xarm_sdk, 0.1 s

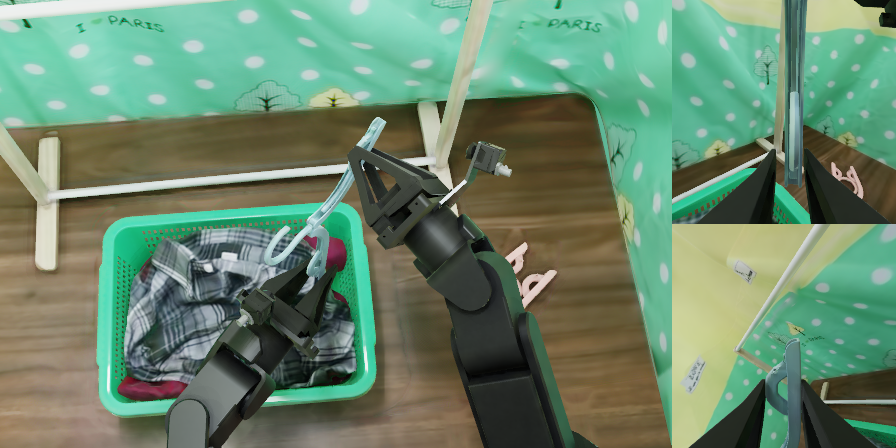R 474 -24 403, 84 53 8, 37 -47 -80, 27. L 423 29 238, 70 -71 10, -71 -70 9, 21. Camera 89 59 1156, 39 -5 -92, -14 -99 0
right.set_servo_cartesian([474.2, -24.3, 403.5, -84.6, -36.4, -60.9])
right.set_gripper_position(228)
left.set_servo_cartesian([423.3, 28.8, 238.0, 41.3, -82.2, 93.2])
left.set_gripper_position(181)

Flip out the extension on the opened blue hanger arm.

right.set_servo_cartesian([475.5, -24.3, 401.4, -85.2, -36.3, -60.5])
right.set_gripper_position(0)
left.set_servo_cartesian([411.4, 41.7, 250.4, 54.7, -84.1, 79.7])
left.set_gripper_position(187)
